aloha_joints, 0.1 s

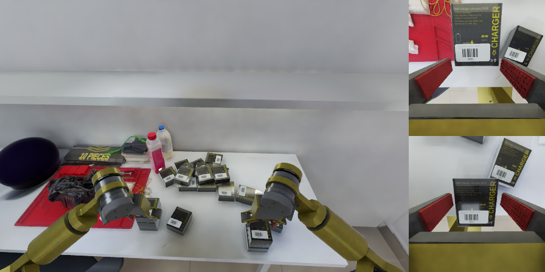R joints -71 96 -147 106 7 -117 -118, 413 -196 101, 14 -1 -99, -4 -100 1, 82. L joints -107 -89 145 -112 -4 112 -54, 437 237 100, 24 0 -97, -4 -100 -1, 81. Torso joints 375. Base. Camera 60 -3 805, 78 2 -63, 1 -100 -1
[-1.868, -1.546, 2.538, -1.951, -0.062, 1.962, -0.951, 0.98, -1.231, 1.670, -2.562, 1.843, 0.114, -2.041, -2.065, 0.99, 0.375, 0.000, 0.000, 0.000]

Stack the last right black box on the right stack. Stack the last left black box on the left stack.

[-1.885, -1.558, 2.533, -1.968, -0.070, 1.998, -0.950, 1.00, -1.214, 1.681, -2.556, 1.857, 0.125, -2.074, -2.062, 1.00, 0.375, 0.000, 0.000, 0.000]
